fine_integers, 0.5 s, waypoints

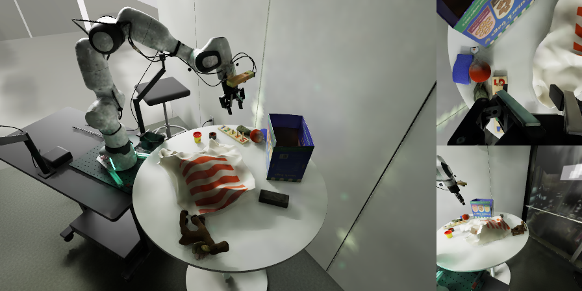R 486 361 243, 29 -3 -96, -37 -93 -8, 67. Camera 941 -609 857, -39 68 -62, 87 50 0
48607,36068,24328,-30243,5947,-4611,6718

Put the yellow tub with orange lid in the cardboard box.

29269,33297,14250,-30157,10095,-4246,7253
